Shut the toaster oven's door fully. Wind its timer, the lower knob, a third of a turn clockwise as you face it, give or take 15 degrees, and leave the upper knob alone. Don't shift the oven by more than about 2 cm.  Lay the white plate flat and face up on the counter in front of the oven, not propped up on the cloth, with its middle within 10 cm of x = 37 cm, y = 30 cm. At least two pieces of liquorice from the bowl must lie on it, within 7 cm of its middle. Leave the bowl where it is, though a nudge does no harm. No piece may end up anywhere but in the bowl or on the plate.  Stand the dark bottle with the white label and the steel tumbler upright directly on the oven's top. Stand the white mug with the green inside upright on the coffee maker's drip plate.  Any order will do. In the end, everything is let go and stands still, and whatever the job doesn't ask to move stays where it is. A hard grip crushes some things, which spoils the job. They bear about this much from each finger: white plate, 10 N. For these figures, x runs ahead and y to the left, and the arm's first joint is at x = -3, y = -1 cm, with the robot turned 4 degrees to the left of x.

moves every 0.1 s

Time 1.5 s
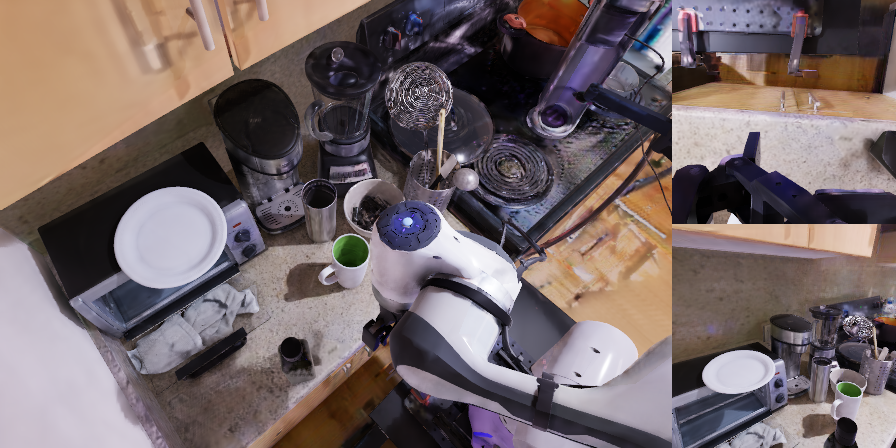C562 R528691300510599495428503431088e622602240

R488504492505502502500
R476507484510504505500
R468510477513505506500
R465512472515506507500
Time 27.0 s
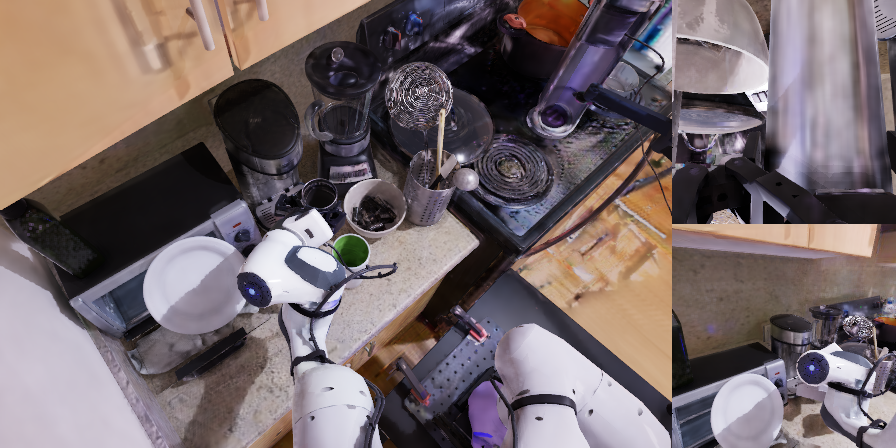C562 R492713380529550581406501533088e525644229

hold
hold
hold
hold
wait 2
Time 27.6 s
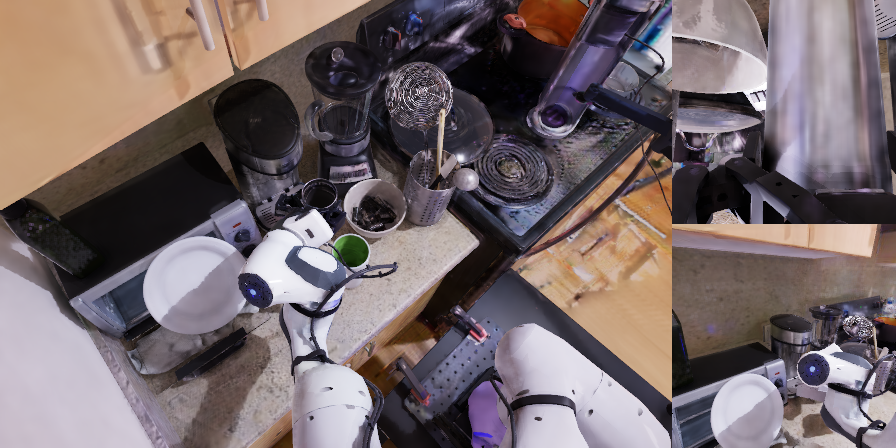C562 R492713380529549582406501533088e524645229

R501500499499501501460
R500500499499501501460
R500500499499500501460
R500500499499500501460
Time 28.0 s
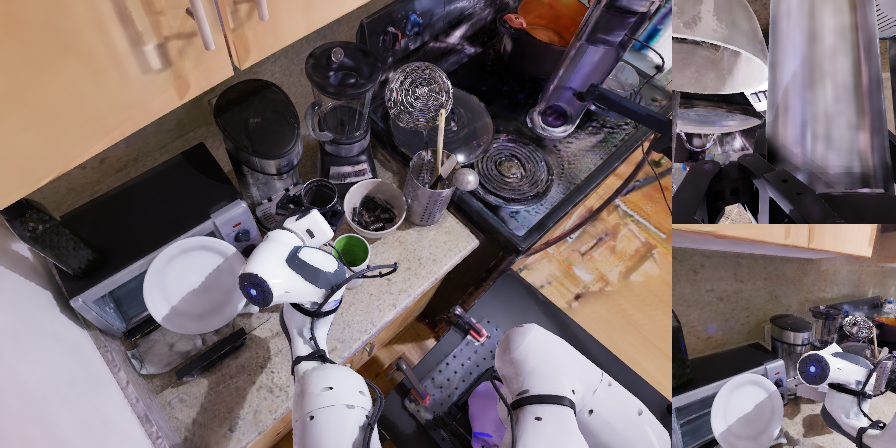C562 R492713380529550582406501533078e524645229

R500500499499500501460
R500500499499500501460
hold
hold
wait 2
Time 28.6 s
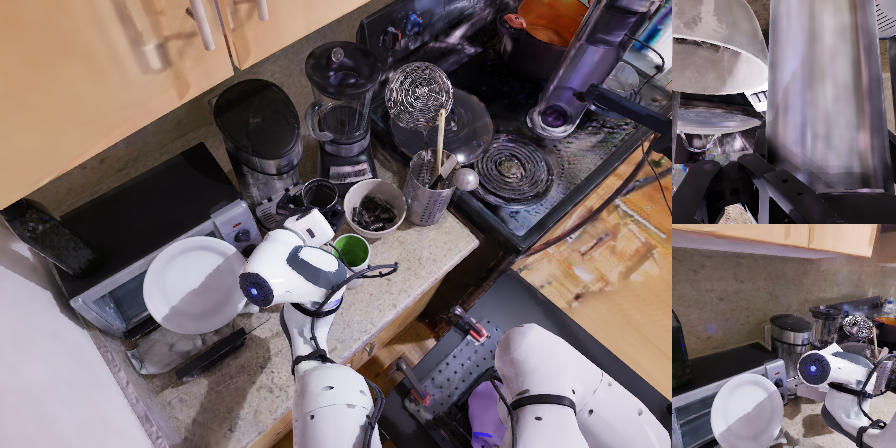C562 R492713380529550582406500533078e525644229

R500478491
R500456484
R493439474500496499490
R487431465500492498490
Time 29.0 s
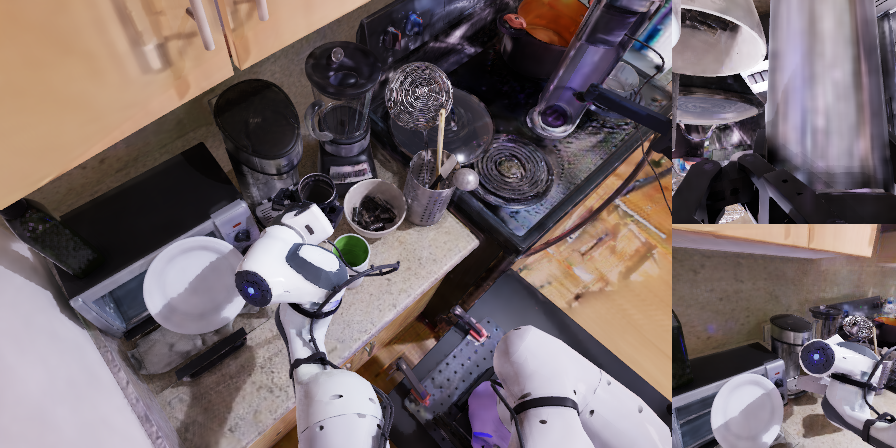C562 R490703377526550583405497531078e529640226

R480434458499488497490
R477437457499486496490
R475439458500485496490
R474439460500485496490
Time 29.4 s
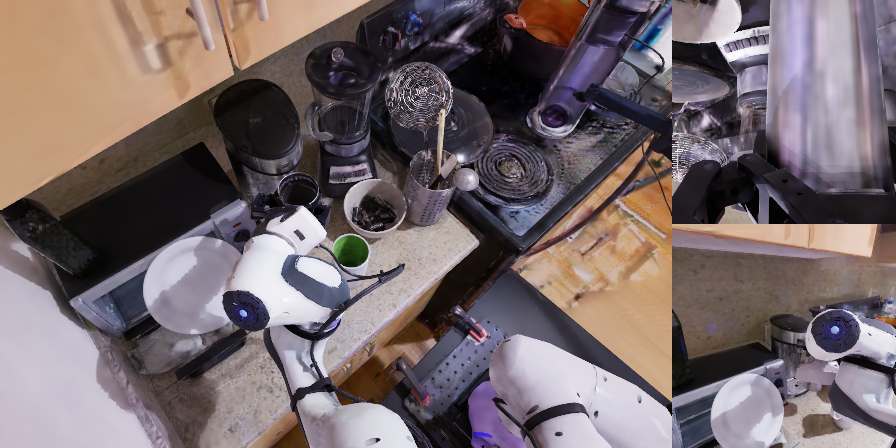C562 R481684365513551585402496517078e541632217

R472439462501483495490
R469438464501482495490
R465440469501479496490
R459441473501477496490
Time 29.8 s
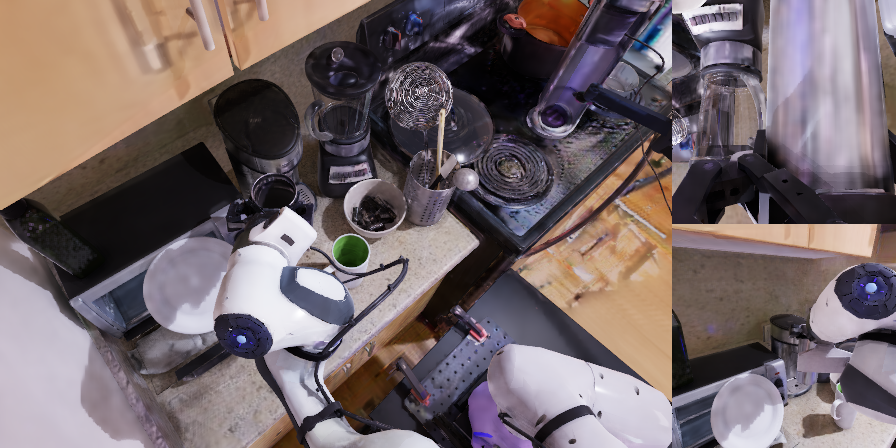C562 R471668354497551586400498498078e552625214

R454447482502474497490
R451453490502473497490
R451463499502472497490
R451469505501472497490
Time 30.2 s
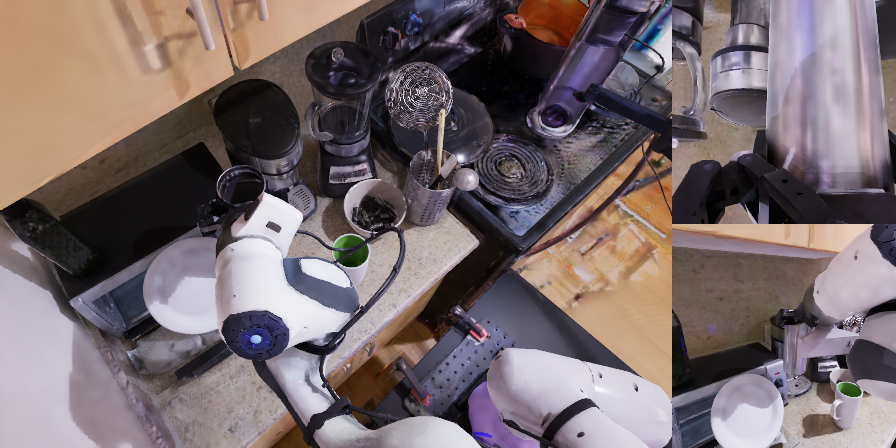C562 R458657350476550583404499473078e558616220

R450475511501472498490
R448477515501473498490
R456480514501478499490
R455483519501482499490
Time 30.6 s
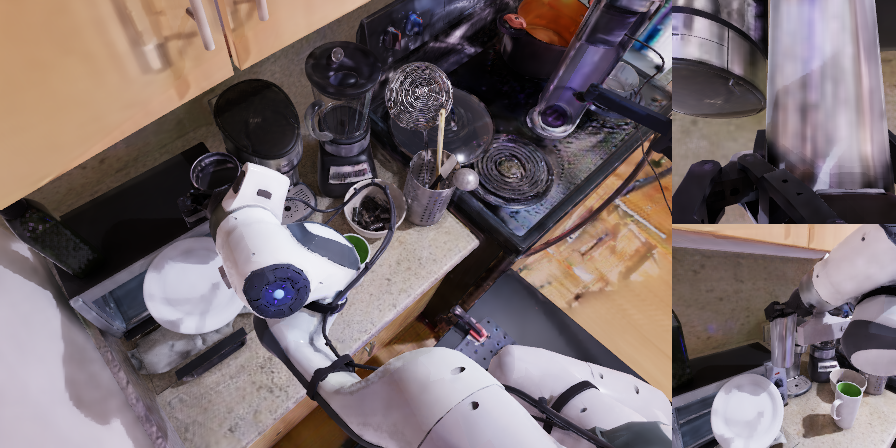C562 R448654355458551575412499452078e559606234

R454485522502485499490
R456485521503487499490
R457486527503491499490
R459488530503493499490
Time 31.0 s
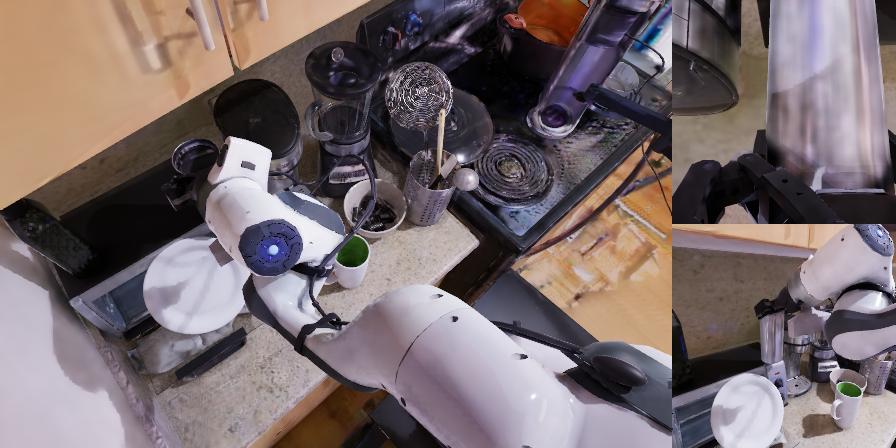C562 R438655362451552570418498443078e555602248

R464488526504495499490
R468491525504496499490
R471493522505497499490
R473496519505498498490
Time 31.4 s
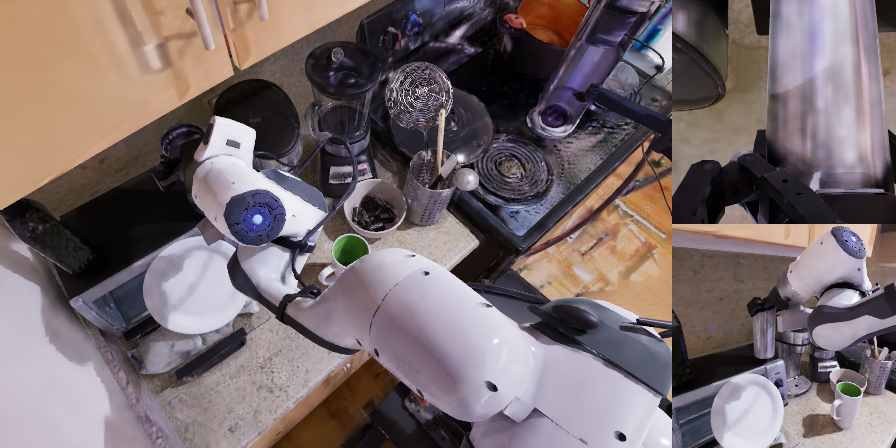C562 R432655370449552569419497442078e550603257

R477496515505498498490
R482499509505498498490
R485502505505498498490
R488505502505498498490
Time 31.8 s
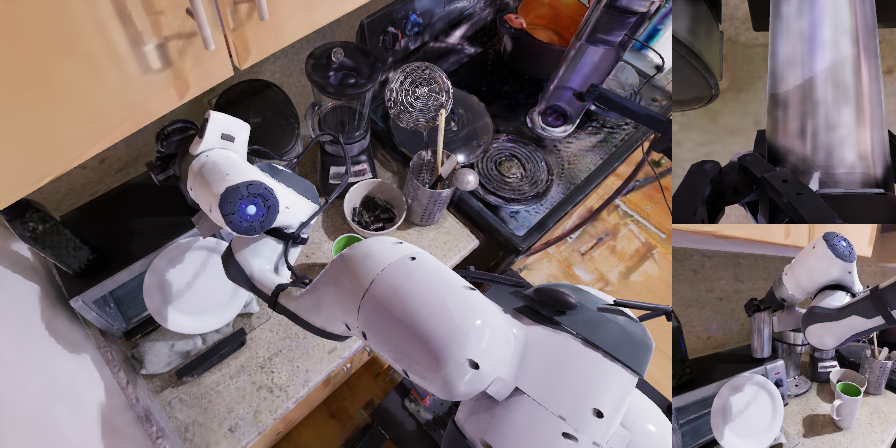C562 R429657373448552568419496441078e547604261

R489503501505499498490
R490504501505499497490
R491505501505499498490
R491507501505499498490
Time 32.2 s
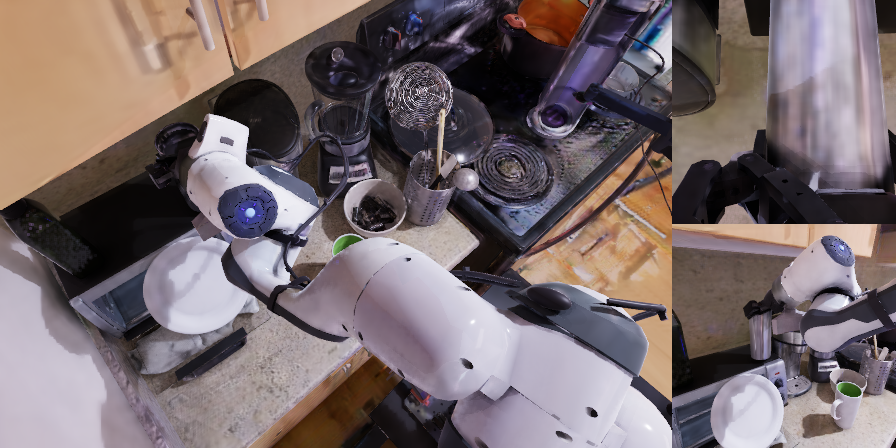C562 R428658373448552568419497441078e546604261

R492508502505499498490
R493507502505500498490
R493504502505500498490
R492501502504500499490
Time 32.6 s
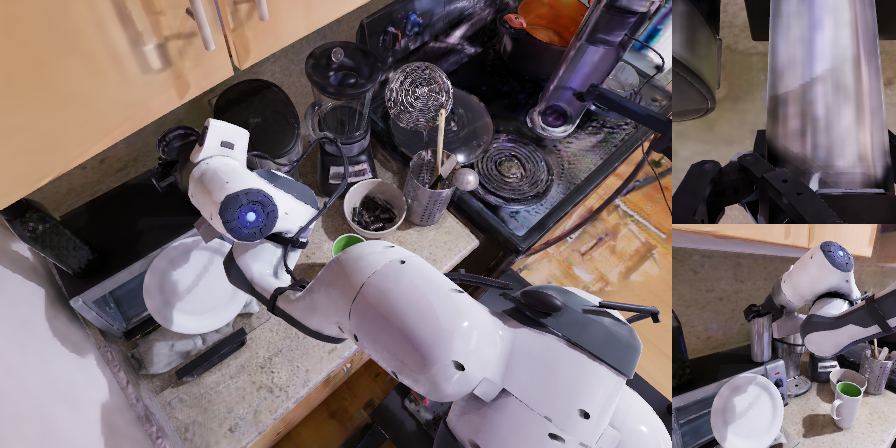C562 R429660373448552568420498441078e545605261

R492499502504500499490
R492499502504500499490
R492499502504500499490
R492499502504500499490
R494499502503500500490
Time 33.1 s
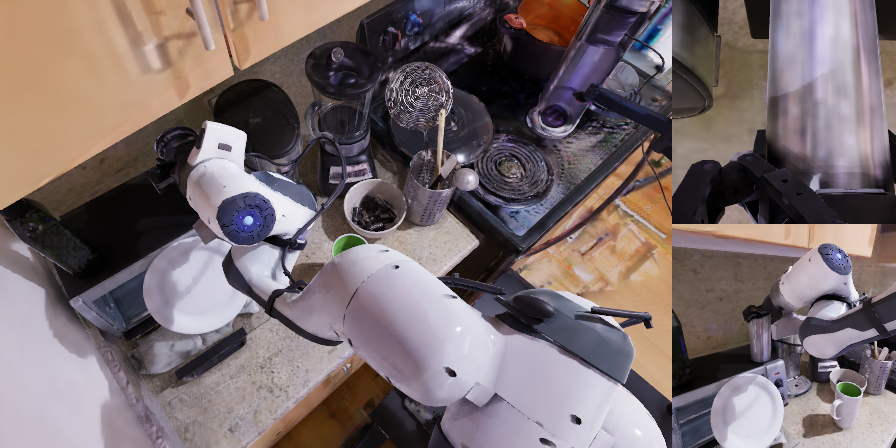C562 R427660373449551569420500440078e544606260

R495498502
R498498502
R499498501
hold
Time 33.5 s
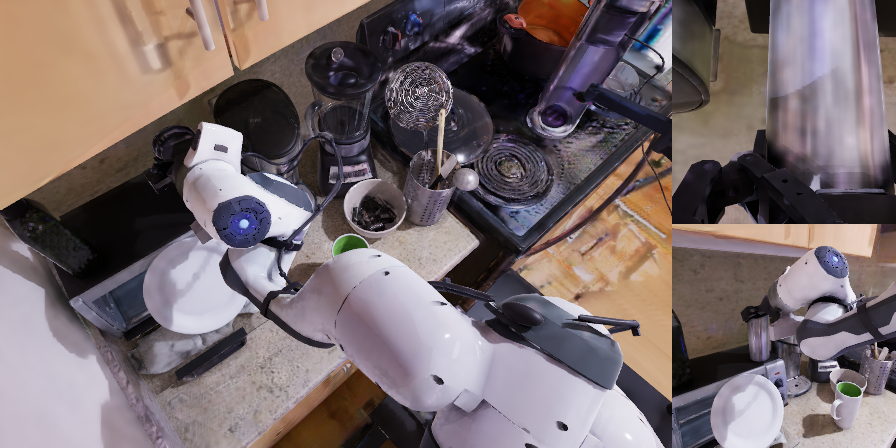C562 R426660373449549570420501440078e542607259

hold
hold
hold
hold
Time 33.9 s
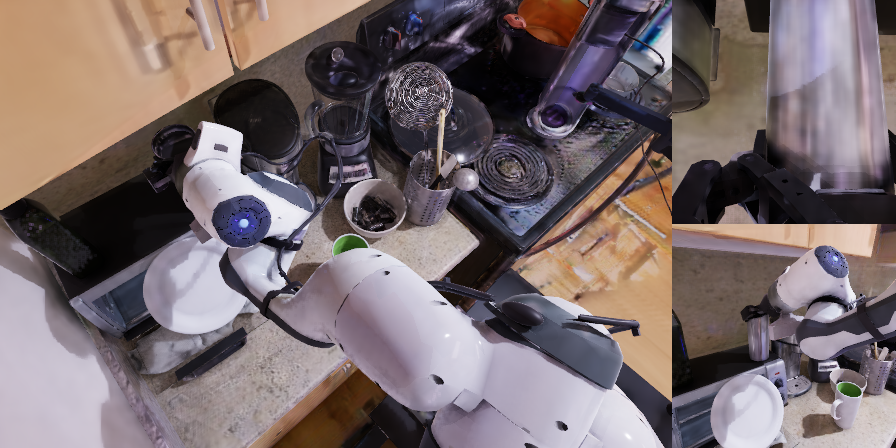C562 R426660373449549570420501441078e542607259

R501500498499500500514
R502500498499500500510
R502500498499500500510
R502501498499500499505
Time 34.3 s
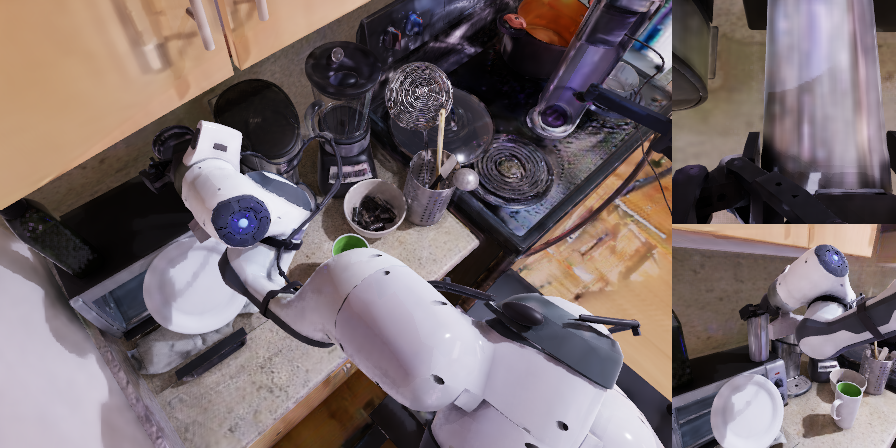C562 R426659373448549570420500441088e542607259

R503503499
R503504499
R503504499
R503505499
R503505499
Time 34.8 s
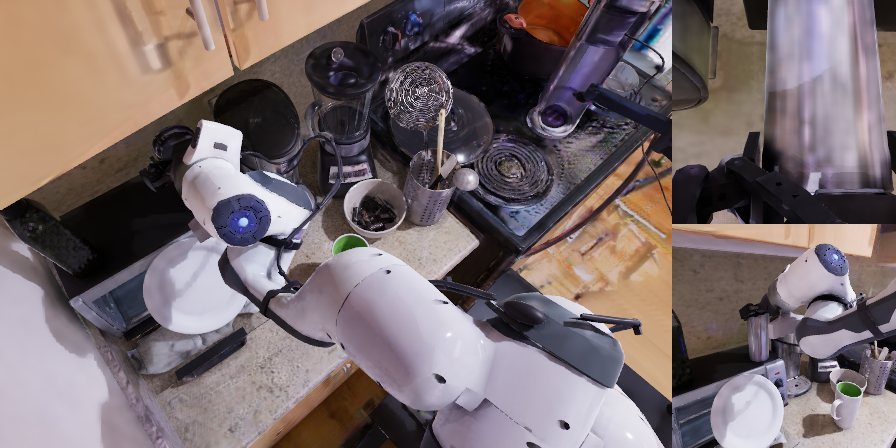C562 R426659373449549570419500441088e543607259

R503504498
R502503498
R501501498
hold
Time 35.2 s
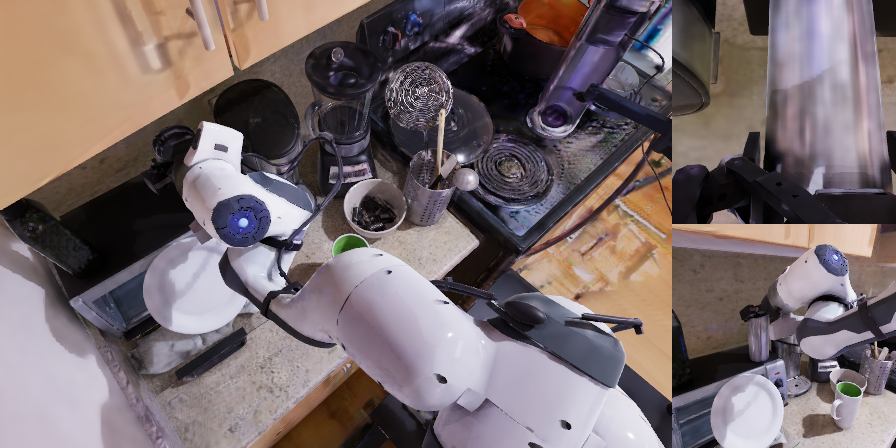C562 R427660373449550570419500441088e543607259

hold
R509499489
R517498479502499500500
R524498468
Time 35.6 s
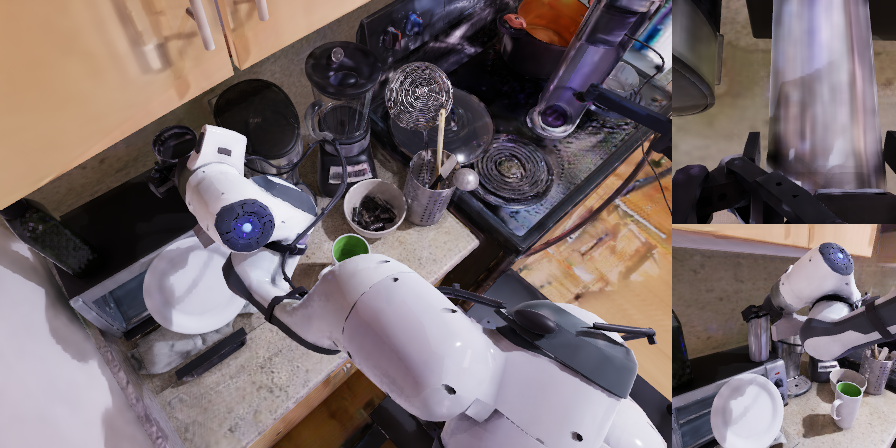C562 R429660370450551570419501441088e545606256

R527498463
R529501466497497498500
R531504473494496496500
R530509487489494491500
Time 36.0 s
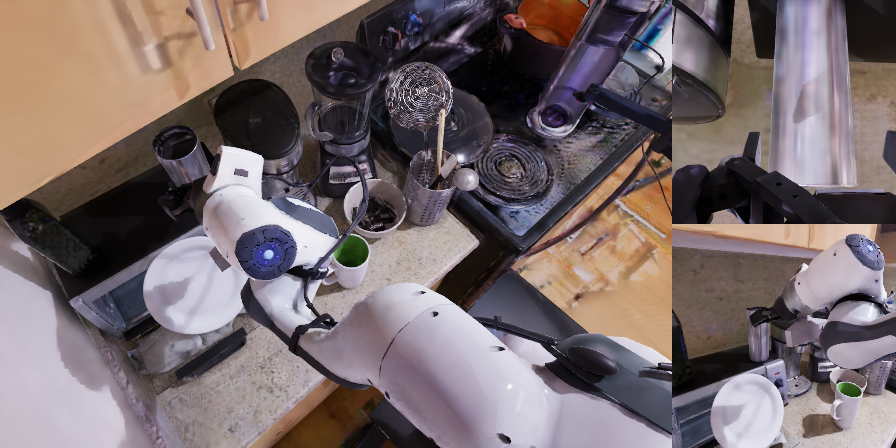C562 R438660360450554568420503440088e554602250

R527514498485492487500
R523515505483490485500
R520515508481488485500
R521511506481486486500
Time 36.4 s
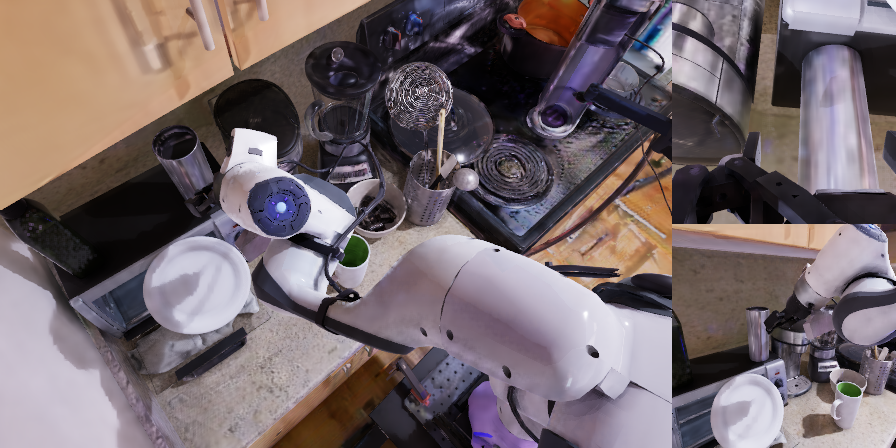C562 R448667361457572555425506434088e566595261

R523508503480485487500
R528504496482484492500
R532499491485484496500
R532491489491486499500
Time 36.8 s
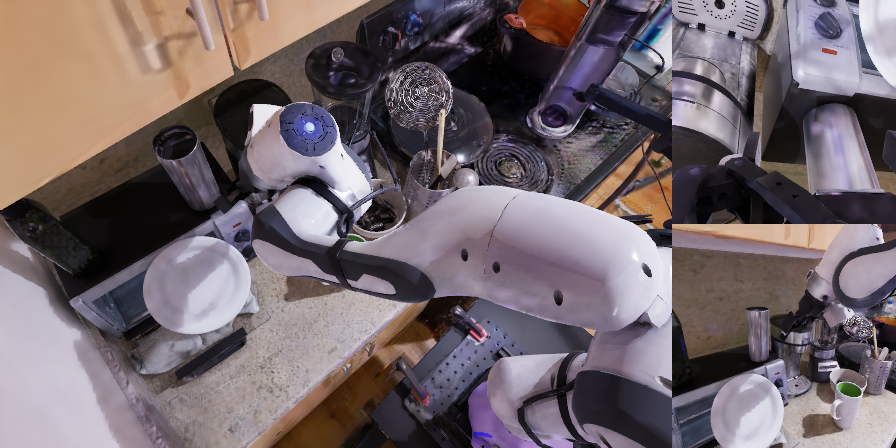C562 R457674360458586529437496422088e574593270

R537485487495488503500
R543481485498490505500
R549478484500491507500
R539477489502495505500
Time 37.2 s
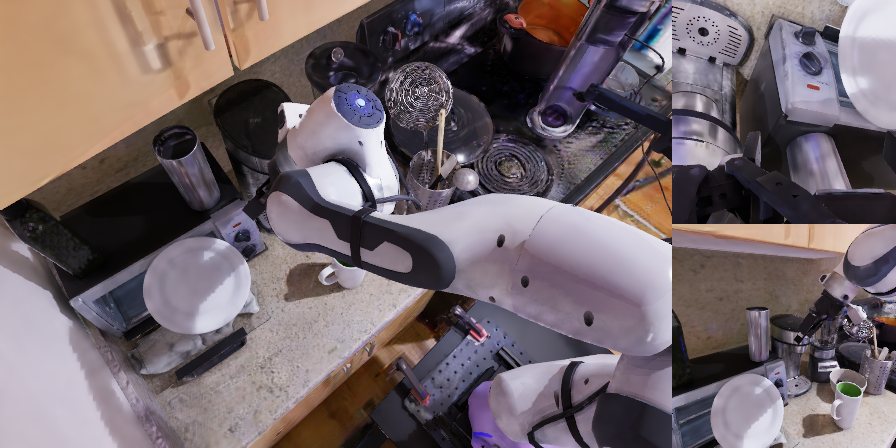C562 R467675356452586515448486415088e578592264

R540476488503495507500
R542477485503494509500
R548478483502493511500
R539479489503496509500
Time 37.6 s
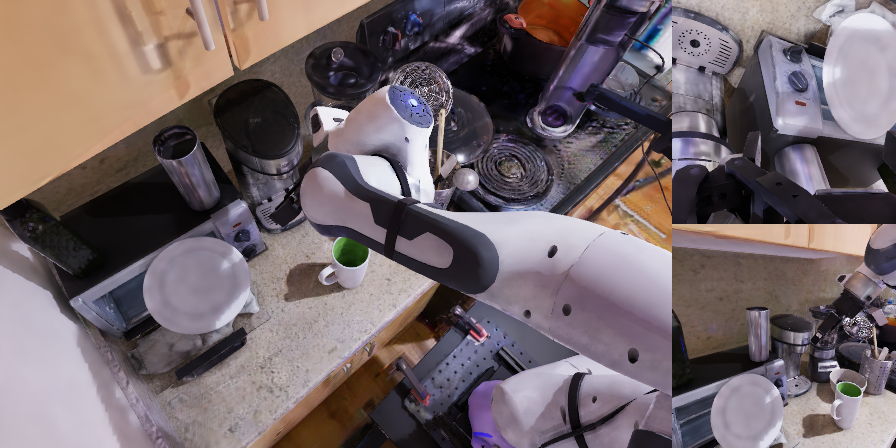C562 R477673351445583508457480412088e584592256

R540482488503495510500
R541485486504493511500
R546488485503492513500
R549495487504491514500
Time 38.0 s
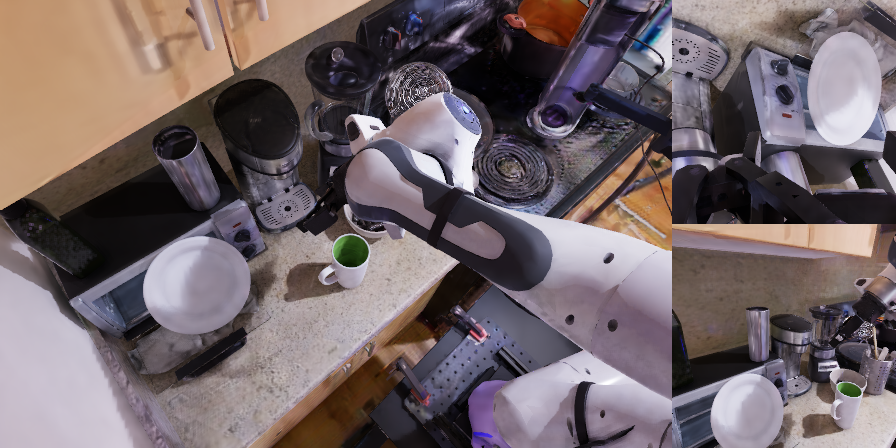C562 R488674347437578501467475409088e590593250

R549500488505490515500
R546504490506490514500
R541510493508490514500
R536514497509490513500
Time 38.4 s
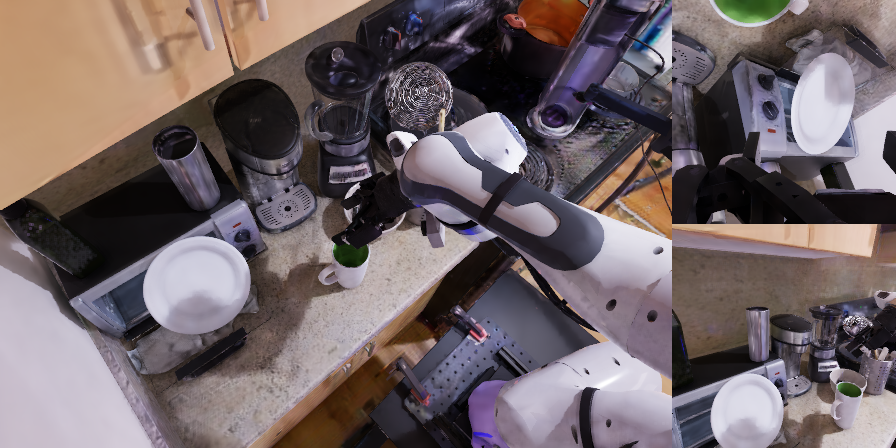C562 R501681343429570494483474405088e596594247

R533518500510491513500
R528523504510491512500
R524526508511492512500
R520530512511492511500
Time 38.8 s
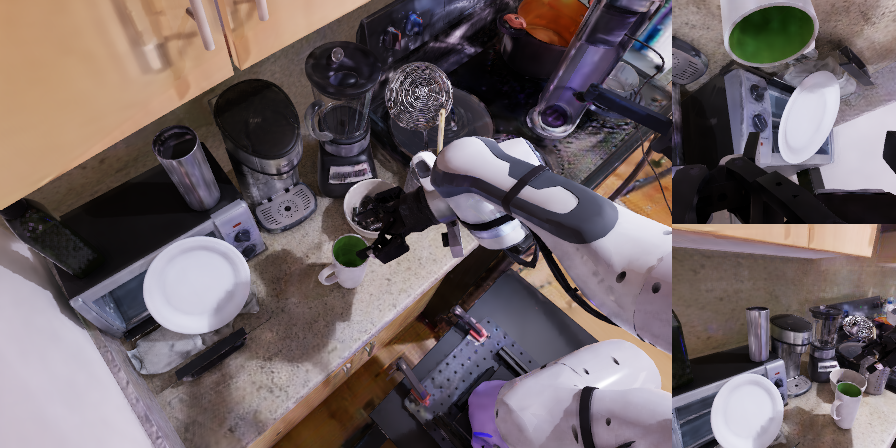C562 R510692341422562490496480402088e598593251

R513519512508495508500
R512520515508495507500
R512522516509494508500
R513525518510494509500
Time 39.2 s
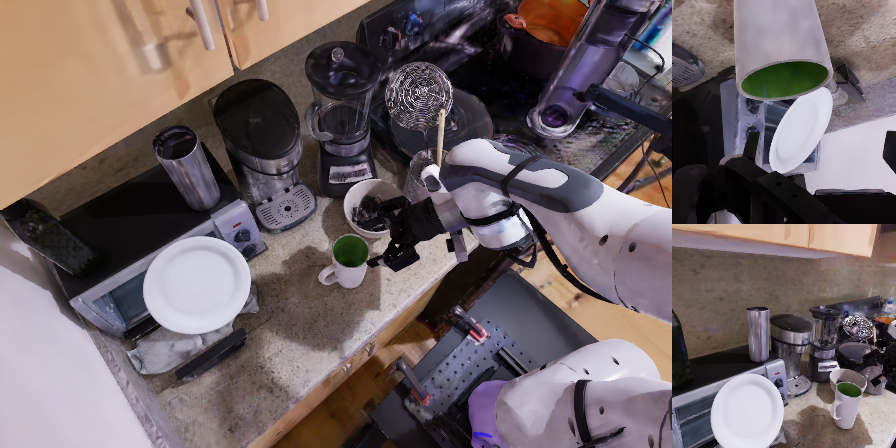C562 R514701342419558487506486401088e596591261

R512520518508496507500
R511518518507497506500
R508513518507497506500
R507508520507498506500
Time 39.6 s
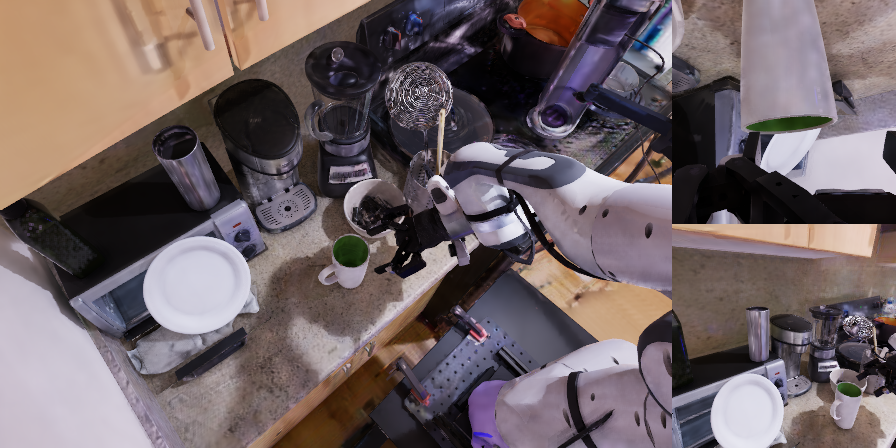C562 R517710342417554484513491401088e593591271

R507506520507499505500
R506504521506500504500
R505501520506500504500
R505499520505501504500
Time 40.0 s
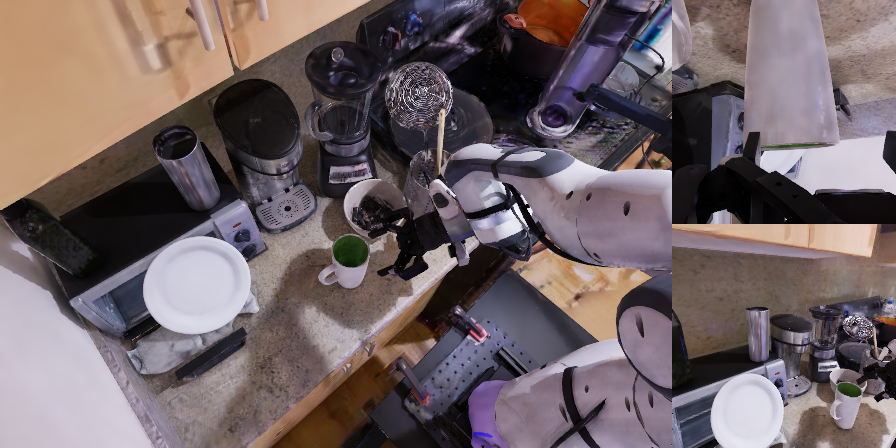C562 R518715343417553483517494402088e591591277

R505498519505501504500
R506498519505501504500
R506498519505501504500
R505495519504502503500
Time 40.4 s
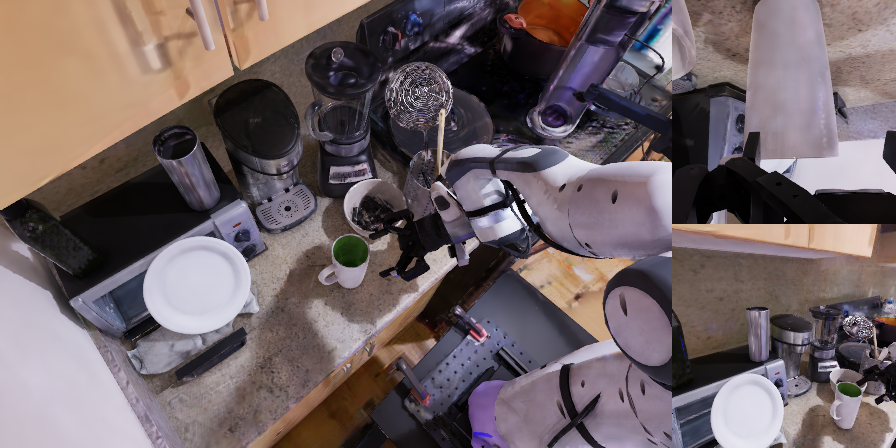C562 R519718343416551482519496402088e589592280

R504493519504503502500
R503490518504503502500
R502489518504503502500
R502488517504503502500
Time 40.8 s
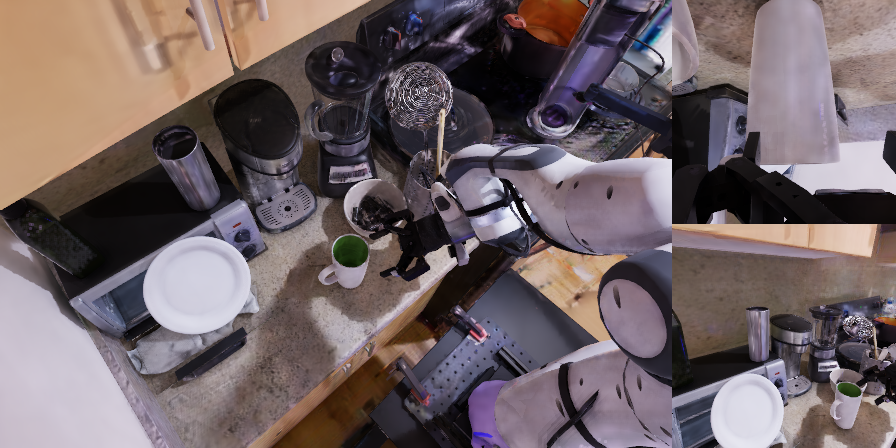C562 R519718344416551482520497402088e589592282

R502488517503503502500
R503490514503503502500
R502492509502502501500
R501495504
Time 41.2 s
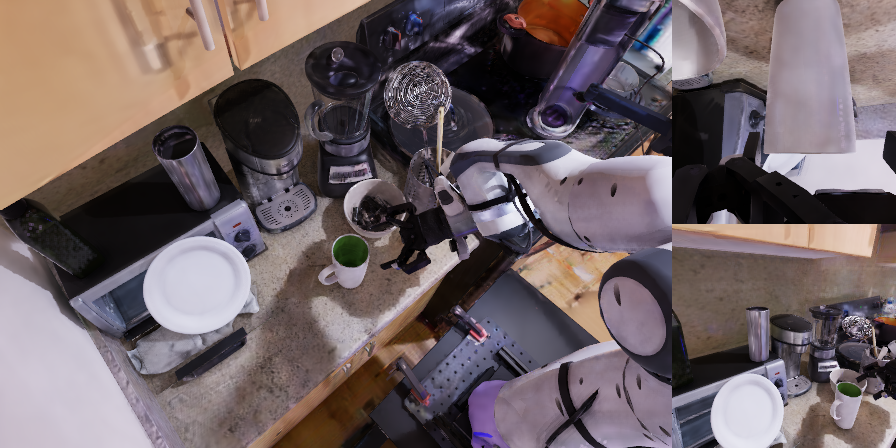C562 R520716348415550485517499401088e589592282

R500496501
R500497499
R500498499
R500499498
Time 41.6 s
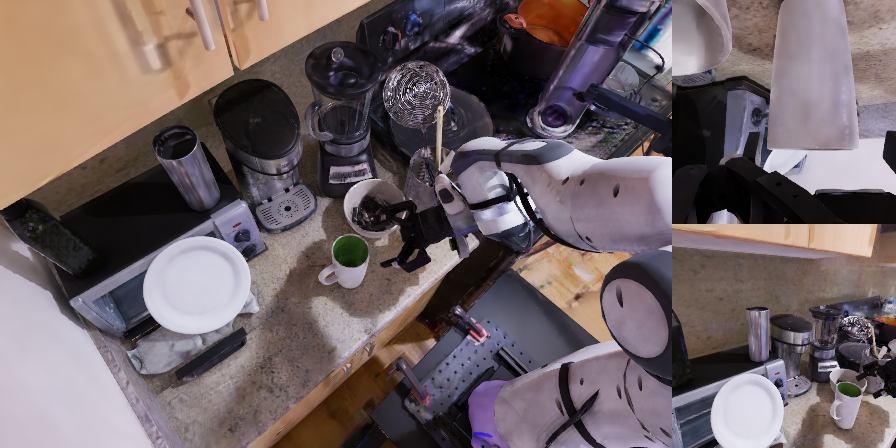C562 R520716348415550485517500401088e589592281

R500500498
R500500498
R500501498
R500501497
R500501498
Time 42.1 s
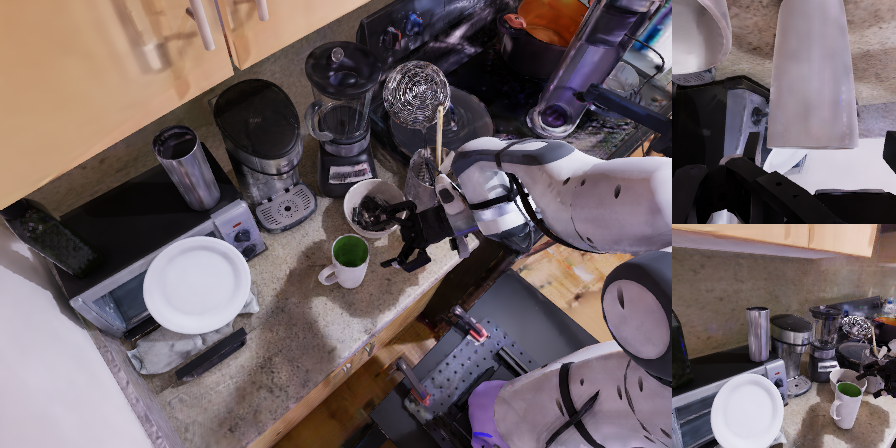C562 R520715348415550485517500401088e590592281

hold
hold
hold
hold
R488508498
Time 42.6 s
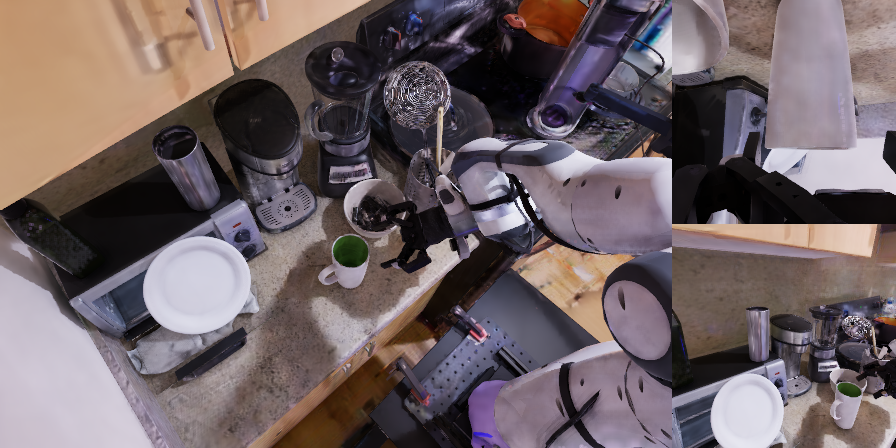C562 R520715348414550485517500401088e589592281

R479515496
R478516496
R477521496
R479523498
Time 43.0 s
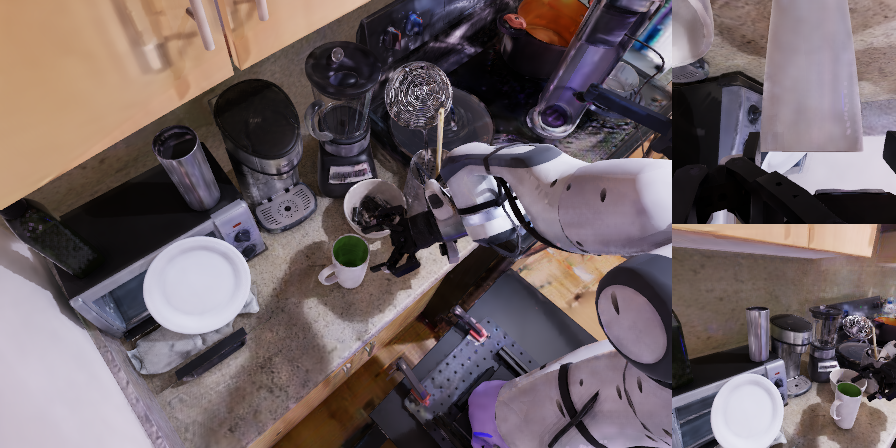C562 R514717345414549486516500401088e588592282

R480523500
R482522501
R484520503
R486518504
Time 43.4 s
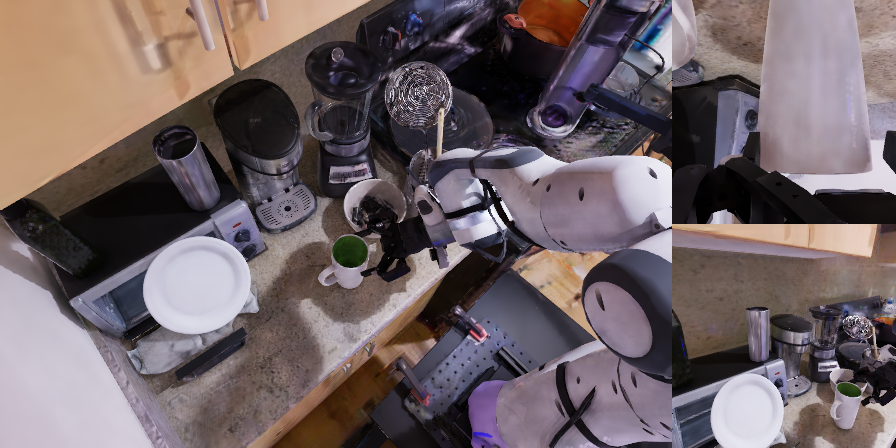C562 R509720344414549486516500401088e585593285

R487517503
R488517502
R488517502
R488517502
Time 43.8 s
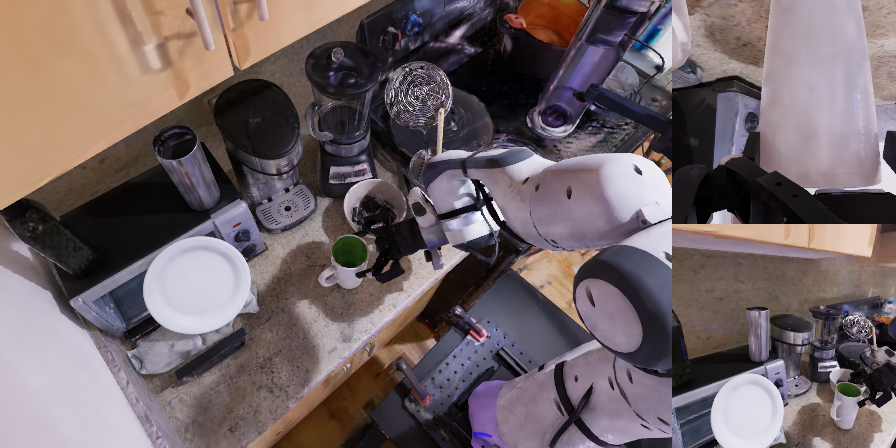C562 R507721344414549486516500401088e584593286

R490516502
R493514503
R495513503
R496512504
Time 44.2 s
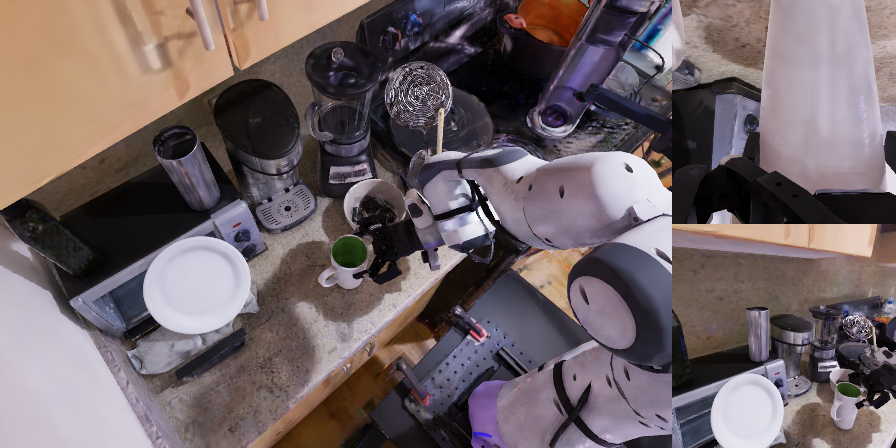C562 R505722344414549486516500401088e583594288

R496511504
R496511504
R497510503
R498507502
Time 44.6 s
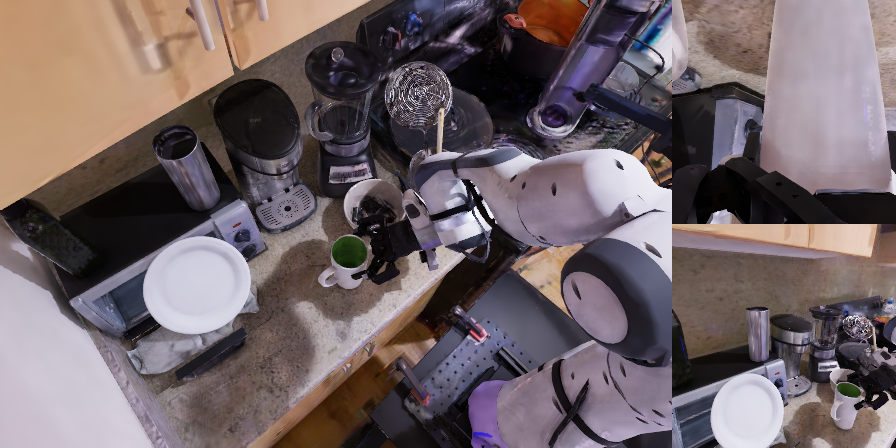C562 R505724344415550485517500401088e581594289

R499504502
hold
hold
R501498500
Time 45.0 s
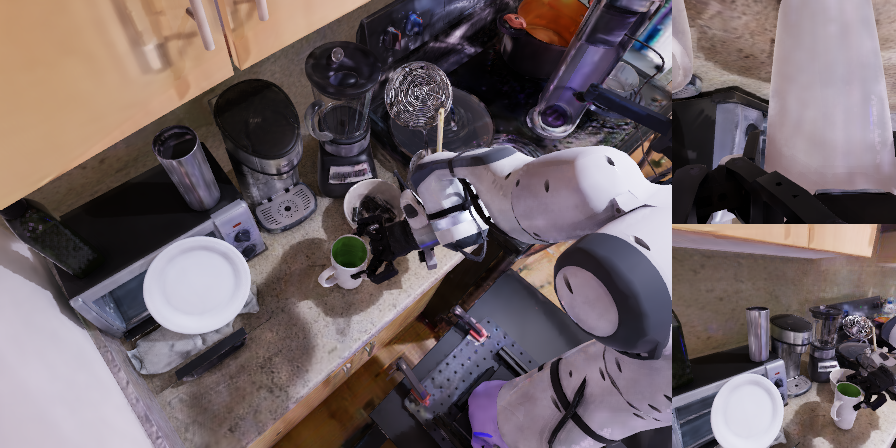C562 R504726345415550485517500401088e581595291

R501498499
R501498499
R501498499
R501498499
R501498499
R501498499
R501498499
R501498499
R501498499
R501498499
R501498499
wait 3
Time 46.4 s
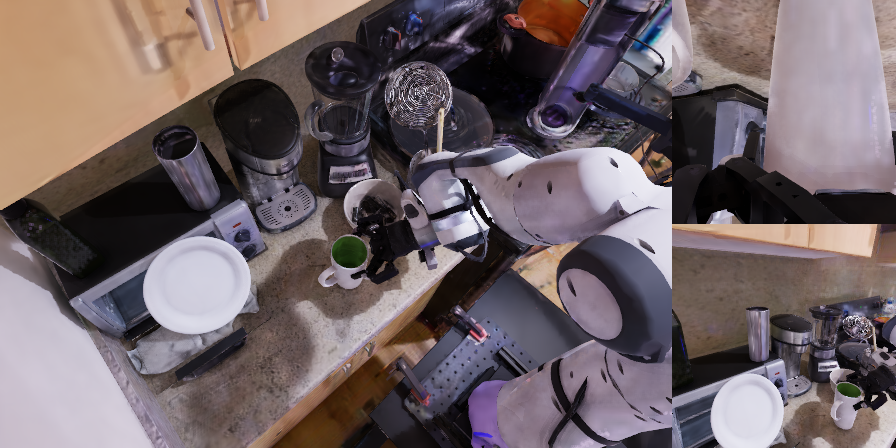C562 R504725345415550485517500401088e581595290

hold
hold
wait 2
R500500501499500500460
R500500501499500500460
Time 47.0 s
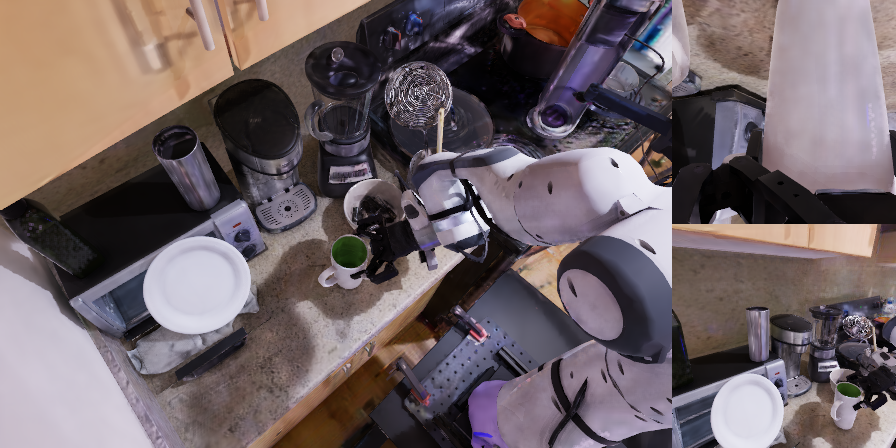C562 R505725345415550485517500401084e581595290

R500500501499500500460
R500500501499500500460
R500500501499500500460
R500500501499500500460
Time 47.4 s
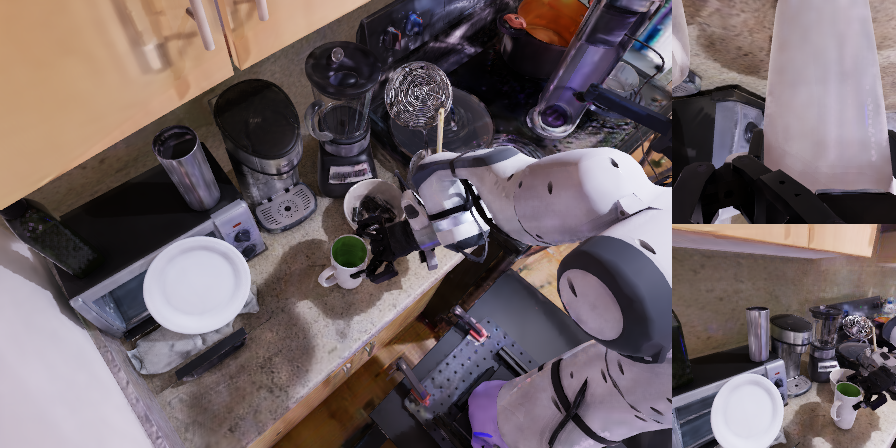C562 R505725345415550485517500401083e581594290

hold
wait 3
R496478500500501500490
R492455500500502500490
R482453512501508500490
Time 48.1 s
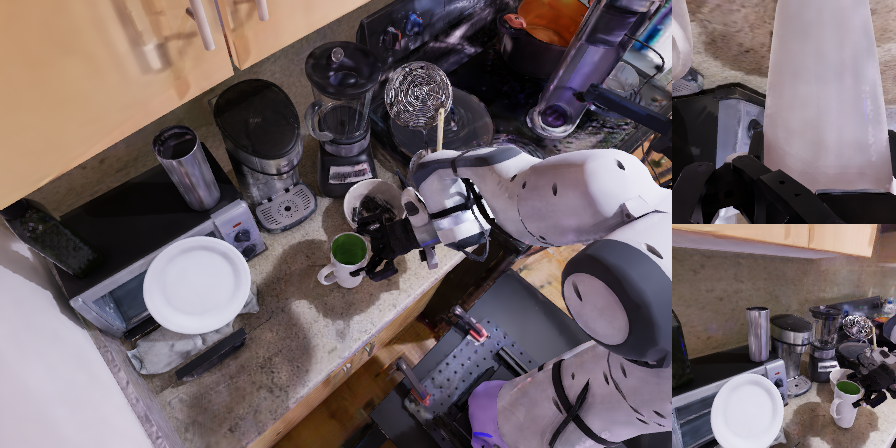C562 R504722346415550486515498401083e582594288

R474457522502513500490
R471468523502514501490
R468481527501516501490
R467490532501518501490
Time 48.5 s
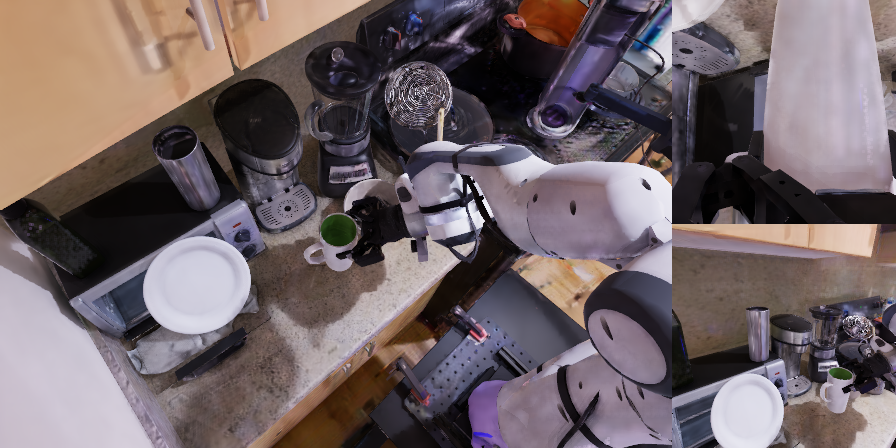C562 R498714354414551500499499400083e583592282

R469494532501517500490
R467497535501517500490
R465499538501517500490
R465500537501517500490
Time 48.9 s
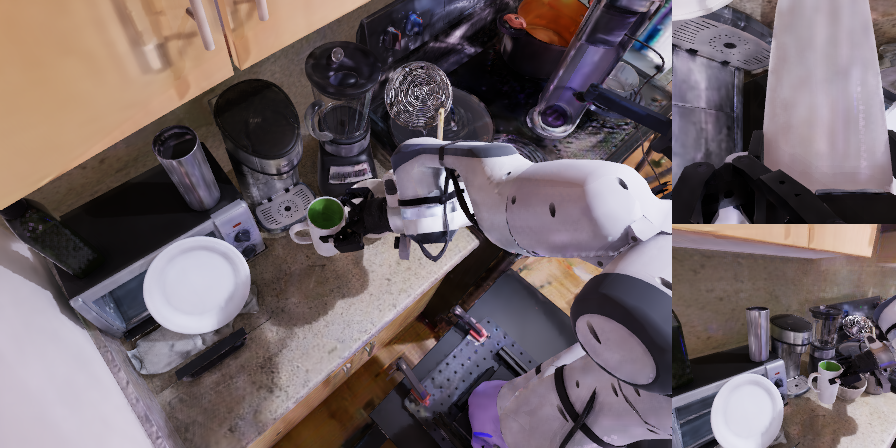C562 R491713364415551517480498402083e580593284

R463501538502514500490
R461501538503512500490
R462502538503510499490
R460502538503507499490
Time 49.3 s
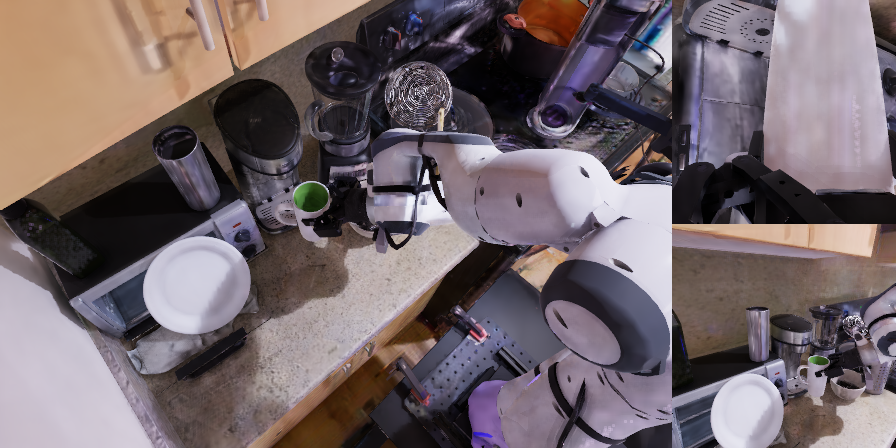C562 R482713374418550528466497406083e574596290

R458503538503505499490
R462503533503503499490
R462503531503501499490
R464503528
